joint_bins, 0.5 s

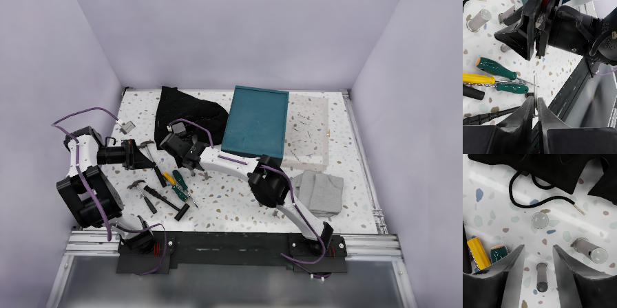R joints 62 137 119 -33 26 28, 323 187 76, 64 29 -71, 42 -91 1, 34. L joints 30 88 67 -84 62 54, 236 283 182, 33 -83 -46, -42 -56 71, 3. Camera -184 -15 979, 50 2 -87, 2 -100 -1

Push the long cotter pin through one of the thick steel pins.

123 144 143 131 125 125 101 128 128 128 128 129 127 0
